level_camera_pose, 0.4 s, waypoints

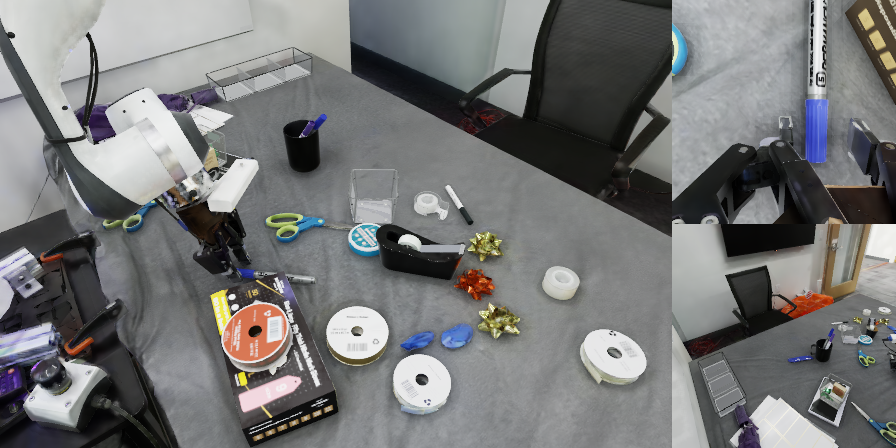R -214 606 562, 33 93 -16, -18 -10 -98, 45. Camera 629, -4 67 74, 100 6 0
R447651391533593484482490402045

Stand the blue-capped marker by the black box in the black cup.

R448657391532594485482491402045
